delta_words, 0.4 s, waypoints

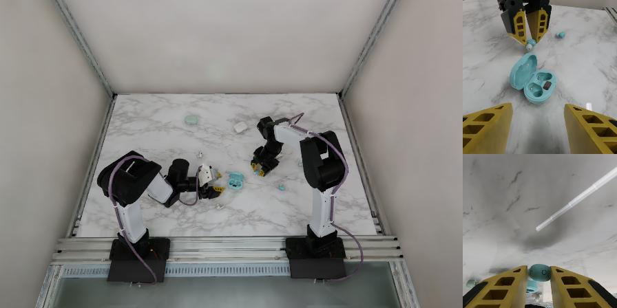R 114 921 464, -29 93 -22, 70 5 -71, 23. L -34 906 407, 91 35 21, 23 -2 -97, 51. Camera 951, 0 86 51, 100 -1 0

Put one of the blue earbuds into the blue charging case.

R left 16 up 48 near 11 tipaway 16 ccw 13 tipright 2 close 4 L left 6 up 4 near 7 cw 1 open 1
